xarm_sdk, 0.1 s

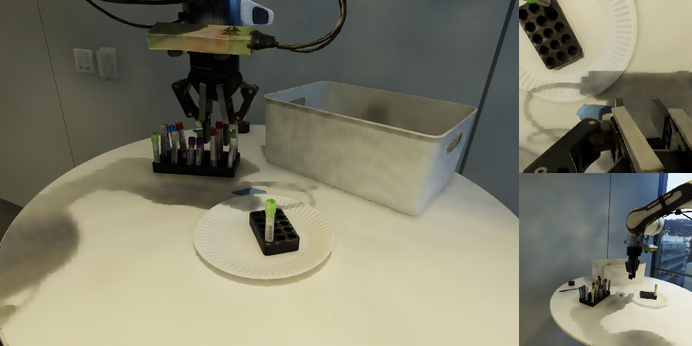R 428 -79 143, 0 1 -100, -21 98 0, 30. Camera -57 -355 346, 83 34 -44, 39 -92 3
arm.set_servo_cartesian([428.2, -79.1, 143.4, 179.7, 0.2, -167.6])
arm.set_gripper_position(294)

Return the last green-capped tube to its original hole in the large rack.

arm.set_servo_cartesian([392.6, -123.2, 143.3, 179.9, -0.3, -170.1])
arm.set_gripper_position(288)
